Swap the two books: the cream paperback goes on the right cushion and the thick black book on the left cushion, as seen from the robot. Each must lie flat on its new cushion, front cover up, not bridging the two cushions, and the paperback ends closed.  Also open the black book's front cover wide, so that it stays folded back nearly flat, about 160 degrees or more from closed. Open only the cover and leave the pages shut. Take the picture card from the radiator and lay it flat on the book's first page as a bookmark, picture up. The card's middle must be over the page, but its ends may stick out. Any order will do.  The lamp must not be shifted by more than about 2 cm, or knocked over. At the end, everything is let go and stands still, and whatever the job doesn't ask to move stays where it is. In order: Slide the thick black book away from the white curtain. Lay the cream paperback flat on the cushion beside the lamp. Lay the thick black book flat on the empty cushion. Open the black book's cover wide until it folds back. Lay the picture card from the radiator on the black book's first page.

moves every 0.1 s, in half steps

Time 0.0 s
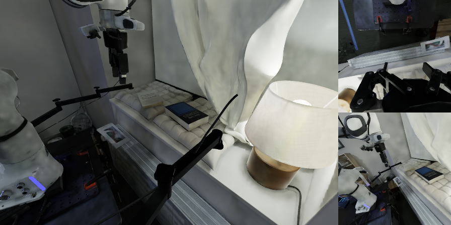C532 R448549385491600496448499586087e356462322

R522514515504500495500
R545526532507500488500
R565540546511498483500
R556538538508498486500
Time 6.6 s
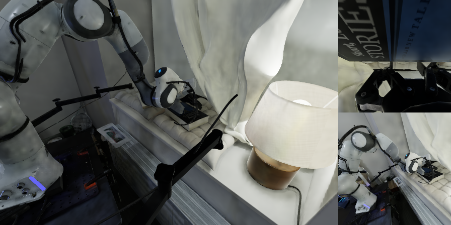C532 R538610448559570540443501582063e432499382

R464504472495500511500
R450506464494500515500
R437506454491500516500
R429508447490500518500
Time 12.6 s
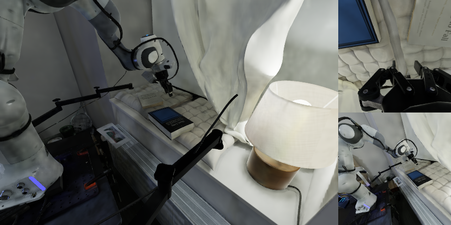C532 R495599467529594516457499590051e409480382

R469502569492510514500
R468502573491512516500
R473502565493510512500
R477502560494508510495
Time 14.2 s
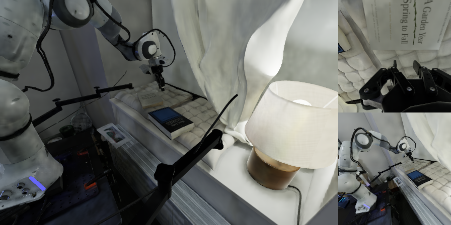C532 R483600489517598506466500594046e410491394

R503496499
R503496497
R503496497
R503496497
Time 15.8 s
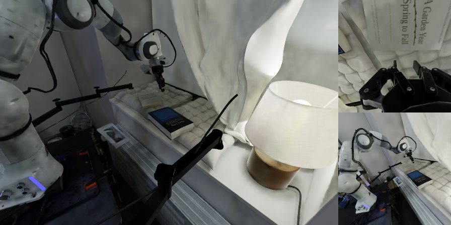C532 R483602489515599505467501594046e411493395

R505562509
R509566515
R510564517
R507544514
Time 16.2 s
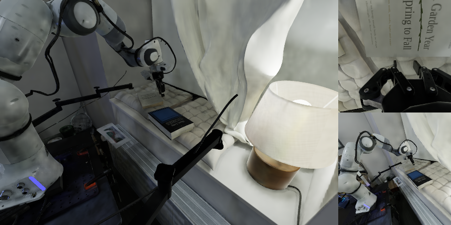C532 R483611489515599503467502594046e412497397

R504524512505500498500
R487508505505500498500
R470498499505500498500
R456496491
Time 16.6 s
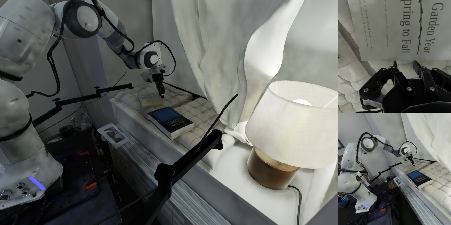C532 R482614490515599504467501594046e412499398

R444496479
R440492473
R441488469
R445486466
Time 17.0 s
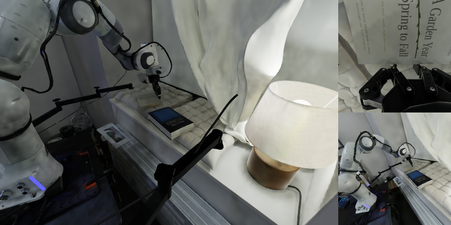C532 R475615489514599505467500594046e410496397

R458488470
R465488470
R470490473
R472490473
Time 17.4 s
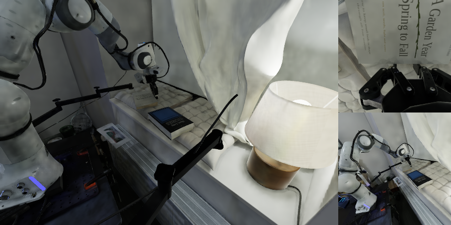C532 R471614488514599505467500594046e408493396

R470492473500500494500
R469492474500500494500
R471492475
R478490476
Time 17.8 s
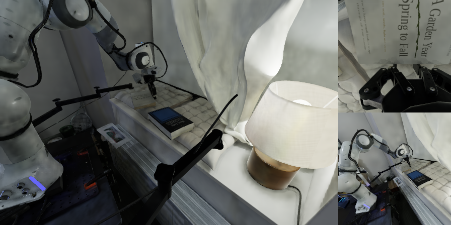C532 R469614487514599505467500595046e407492396

R484490476
R489490478
R491492479
R493492480
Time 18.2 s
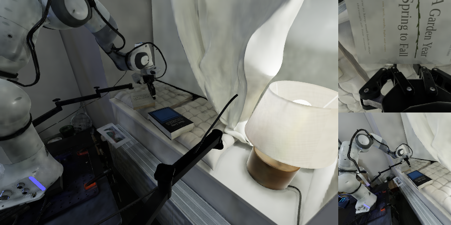C532 R468614487514599505468500595046e407491395

R492490482
R492492482
R492496484
R495500487
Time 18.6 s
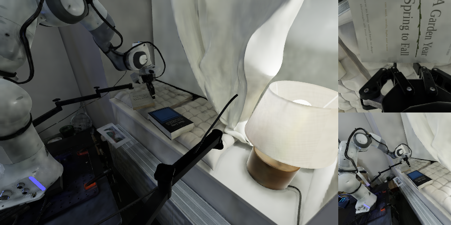C532 R467612485517598506467500594046e405489394

R498504490
R500506496
R502506501
R501506503
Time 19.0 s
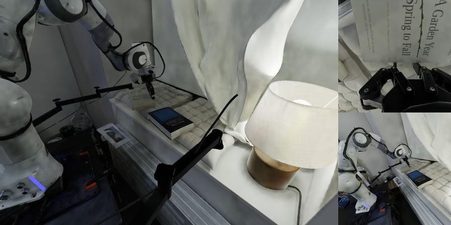C532 R467613484517598506467500594046e405487393

R501504503
R500504504
R500504504
R500504504
R500504504
R500504504
R502504505
R505462504
R510420506
R506398496505498504500
R501386481510496506500
R490396450522494514500
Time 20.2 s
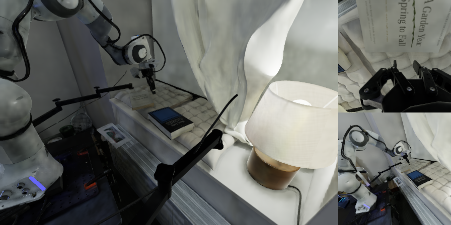C532 R468602485517598509467497594046e404483389

R476412423533492520500
R465430401542490524500
R459440390547488524500
R465454407536490517500
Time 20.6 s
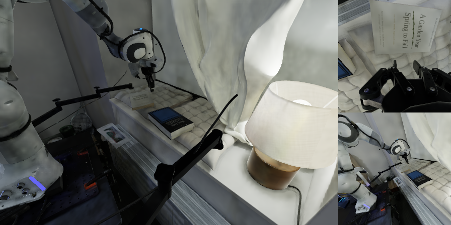C532 R466594476504596528466475590046e404473376

R463456407538492513500
R461454410541492515500
R469462429533492509500
R473462419536494508500
